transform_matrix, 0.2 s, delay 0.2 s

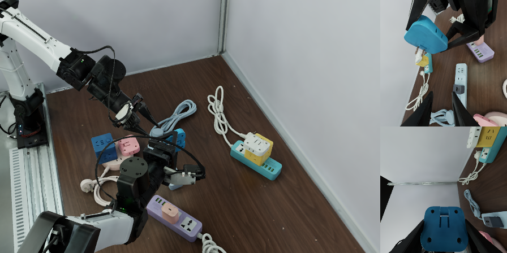R 358 -3 202, 72 70 -3, -2 -1 -100, 65. L 326 95 170, 59 -57 -57, -78 -22 -59, 35. Camera 185 -572 896, 24 64 -73, 94 -35 0
right matrix: 0.697 -0.025 0.717 0.358 -0.717 -0.015 0.696 -0.003 -0.007 -1.000 -0.028 0.202; gripper: 0.065
left matrix: -0.211 -0.781 0.588 0.326 -0.791 -0.217 -0.572 0.095 0.574 -0.586 -0.572 0.170; gripper: 0.035

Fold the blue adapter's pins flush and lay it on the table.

right gripper: 0.024
left matrix: -0.498 -0.469 0.729 0.336 -0.786 -0.111 -0.609 0.089 0.367 -0.876 -0.313 0.188; gripper: 0.036
